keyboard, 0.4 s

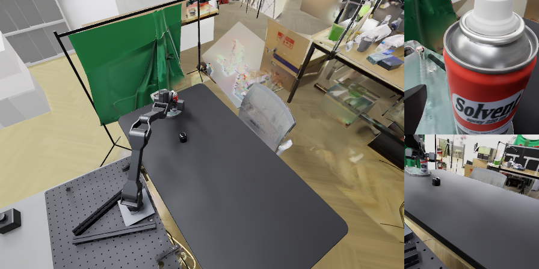R -185 986 1043, 18 45 88, 98 0 -20, 81. Camera 1110, 0 79 62, 100 0 0

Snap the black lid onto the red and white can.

> a4 r18 s21 z5
